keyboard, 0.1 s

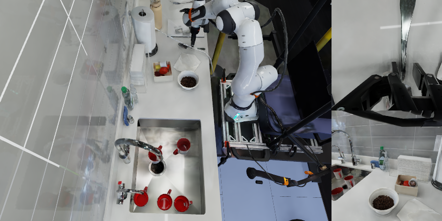R 210 1239 1198, -3 97 -22, -12 -23 -97, 26. Camera 1262, 0 89 45, 100 0 0

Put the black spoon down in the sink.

> f2 x1
